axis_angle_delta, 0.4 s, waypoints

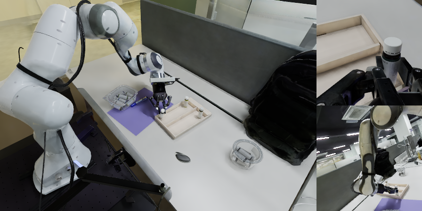R 488 -34 62, -45 -71 -54, -86 52 4, 23. Camera 43 -510 753, 47 54 -70, 75 -66 0

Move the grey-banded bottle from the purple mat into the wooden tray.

position: 1.3 -1.5 -2.7; rotation: -0.95 -0.32 -0.03 5.1; gripper: 0.0
